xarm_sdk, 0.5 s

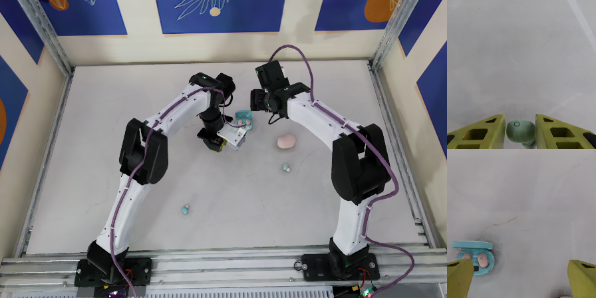R 474 -145 134, 63 -1 -78, -2 -100 0, 71. L 361 9 58, -17 -20 -97, -84 55 4, 20. Camera -179 -1 959, 51 0 -86, -2 -100 -2
right.set_servo_cartesian([474.0, -145.4, 134.0, 179.9, -38.7, -0.8])
right.set_gripper_position(654)
left.set_servo_cartesian([361.3, 9.0, 58.3, 177.6, -15.0, -122.6])
left.set_gripper_position(182)

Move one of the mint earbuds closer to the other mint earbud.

right.set_servo_cartesian([474.0, -145.2, 134.1, 180.0, -38.7, -0.8])
right.set_gripper_position(652)
left.set_servo_cartesian([343.6, -21.8, 35.6, 182.2, -21.5, -138.9])
left.set_gripper_position(161)
